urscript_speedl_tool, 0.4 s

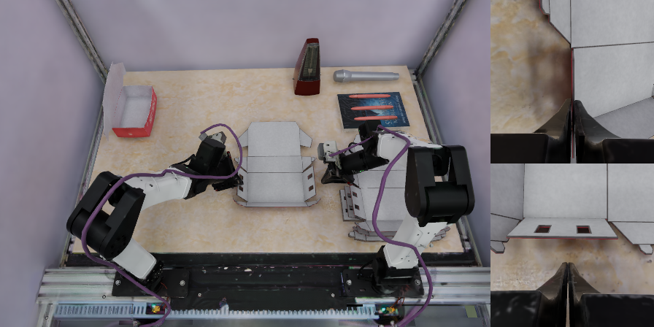R 204 926 456, -79 61 0, 0 0 100, 0. L -53 922 455, 45 75 49, 86 -51 -1, 2. Camera 969, -3 87 49, 100 4 0

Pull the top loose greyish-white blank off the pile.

speedl(in_tool([0.042, -0.014, 0.027, 0.00, -0.01, 0.02]), a=5) # right
rq_move(255) # right
speedl(in_tool([0.002, 0.015, 0.001, 0.32, 0.01, 0.16]), a=5) # left
rq_move(255) # left
